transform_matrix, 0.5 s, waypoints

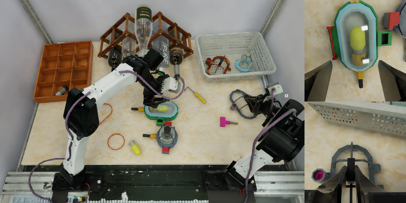R 344 -431 79, 90 38 -21, 38 -92 -7, 12. L 329 -24 111, -8 -50 -86, -99 15 1, 74. Camera -153 -37 957, 48 4 -87, 0 -100 -4
right matrix: 0.220 0.377 0.900 0.344 0.011 -0.923 0.384 -0.431 0.975 -0.074 -0.207 0.079; gripper: 0.012
left matrix: -0.126 -0.989 -0.080 0.329 -0.855 0.149 -0.497 -0.024 0.503 0.005 -0.864 0.111; gripper: 0.074

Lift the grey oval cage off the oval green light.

right matrix: 0.233 0.357 0.905 0.342 -0.015 -0.929 0.371 -0.437 0.972 -0.100 -0.211 0.069; gripper: 0.000
left matrix: -0.125 -0.989 -0.081 0.328 -0.856 0.149 -0.495 -0.023 0.502 0.008 -0.865 0.110; gripper: 0.075
